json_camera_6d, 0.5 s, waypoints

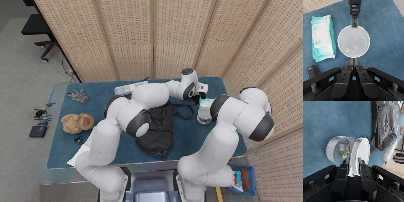R 460 92 1144, -69 14 71, -66 -53 -54, 16. L 329 22 1118, 39 58 72, -33 82 -48, 1. Camera 1160, 0 -51 -86
{"right": {"position": [0.460, 0.092, 1.144], "rotation": [-0.298, 0.836, -0.462, -0.656, -0.531, -0.537], "gripper": 0.016}, "left": {"position": [0.329, 0.022, 1.118], "rotation": [0.860, 0.046, -0.509, -0.326, 0.816, -0.478], "gripper": 0.001}}

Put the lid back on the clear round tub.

{"right": {"position": [0.465, 0.107, 1.158], "rotation": [-0.316, 0.821, -0.475, -0.645, -0.553, -0.527], "gripper": 0.000}, "left": {"position": [0.352, 0.037, 1.125], "rotation": [0.859, 0.044, -0.510, -0.326, 0.815, -0.479], "gripper": 0.000}}
